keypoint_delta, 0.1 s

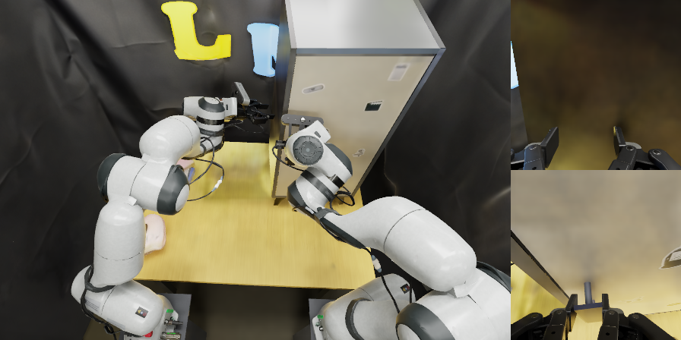R 144 824 631, 5 77 63, 99 2 -11, 31. L 69 900 862, 90 33 28, 33 -11 -94, 64. Camera 1382, 1 84 54, 100 -1 0

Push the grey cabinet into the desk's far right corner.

R524507518542503492481501498 L532493501499496495507500487
